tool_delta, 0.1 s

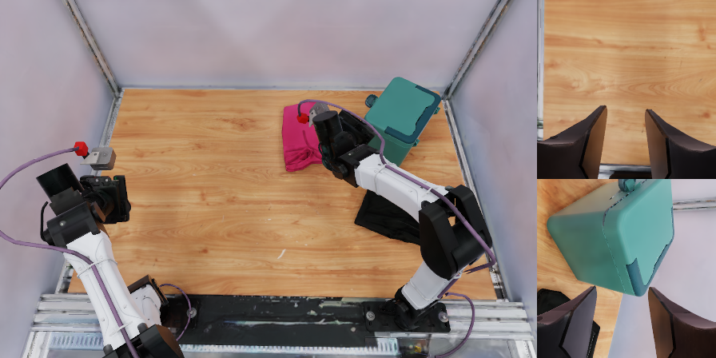R 238 785 588, 37 42 83, 47 -86 22, 48. L -354 771 379, -2 70 71, 100 1 2, 37. Camera 979, -1 87 50, 100 1 0

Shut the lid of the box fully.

done
